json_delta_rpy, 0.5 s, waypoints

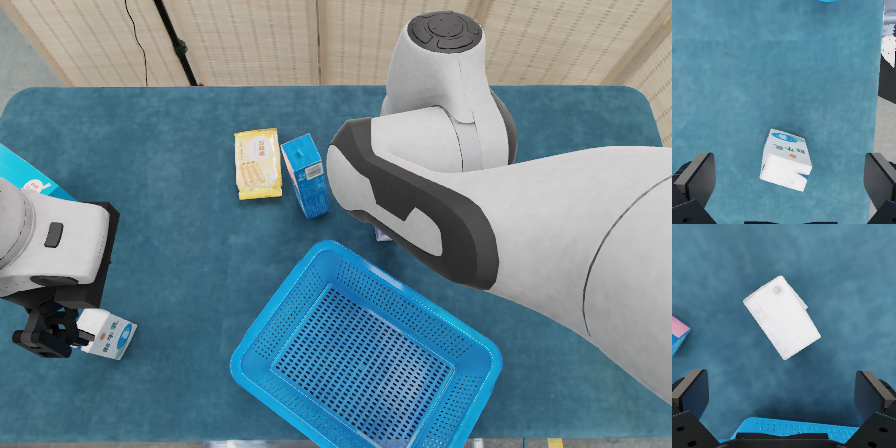R 524 -119 176, -1 2 -100, -49 -87 -1, 85. L 329 256 303, -3 0 -100, -100 1 3, 85. Camera 199 -22 824, 39 -1 -92, -1 -100 0

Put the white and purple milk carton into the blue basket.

{"right": {"position": {"x": 19.7, "y": -7.7, "z": -27.0}, "rotation": {"roll": -1.2, "pitch": -0.5, "yaw": 25.7}}}
